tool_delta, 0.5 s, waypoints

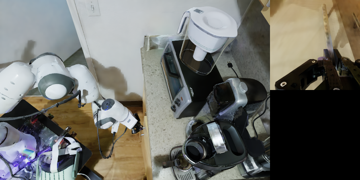R 36 1125 433, 51 86 -3, 6 0 100, 13. Camera 937, 0 84 54, 100 0 0

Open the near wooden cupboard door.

R562473463496511494487
